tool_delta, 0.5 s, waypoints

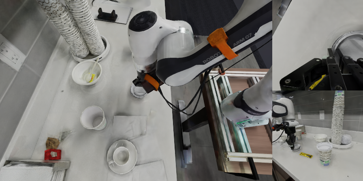R 50 535 304, 10 99 5, -84 11 -53, 9. Camera 584, -1 89 45, 100 1 0

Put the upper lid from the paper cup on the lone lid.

R497507507499499501491
